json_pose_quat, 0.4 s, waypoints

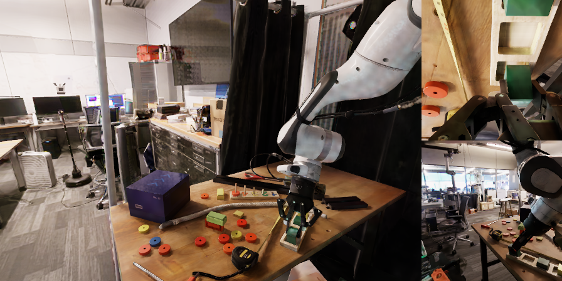R 369 -83 41, -9 51 -86, -98 -18 0, 27. Camera 132 481 487, 71 -66 -25, -69 -72 -3
{"arm": {"position": [0.369, -0.083, 0.041], "rotation": [0.170, -0.739, 0.619, 0.206], "gripper": 0.027}}

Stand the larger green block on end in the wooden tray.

{"arm": {"position": [0.374, -0.083, 0.036], "rotation": [0.206, -0.726, 0.608, 0.248], "gripper": 0.000}}
